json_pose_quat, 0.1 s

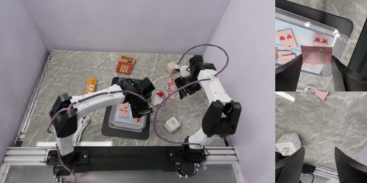R 295 -312 152, 22 11 -97, 44 -90 0, 57. L 193 -52 150, 8 -41 -91, -99 -13 -4, 55. Camera -185 21 933, 53 -7 -84, -4 -100 7
{"right": {"position": [0.295, -0.312, 0.152], "rotation": [0.030, -0.967, -0.223, -0.121], "gripper": 0.057}, "left": {"position": [0.193, -0.052, 0.150], "rotation": [0.127, 0.731, -0.649, 0.170], "gripper": 0.055}}

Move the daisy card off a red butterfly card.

{"right": {"position": [0.293, -0.315, 0.152], "rotation": [0.030, -0.968, -0.218, -0.118], "gripper": 0.056}, "left": {"position": [0.221, -0.050, 0.182], "rotation": [0.112, 0.741, -0.645, 0.146], "gripper": 0.050}}
